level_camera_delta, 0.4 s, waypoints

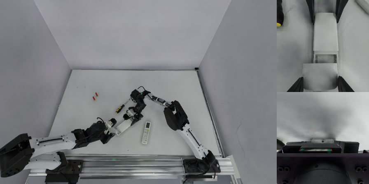R -60 949 397, -56 66 -50, 68 2 -73, 54. L -172 907 308, 46 78 43, 69 -1 -72, 53. Camera 964, 0 83 56, 100 0 0

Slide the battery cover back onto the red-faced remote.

R501502502501501500459 L510505494504502496495
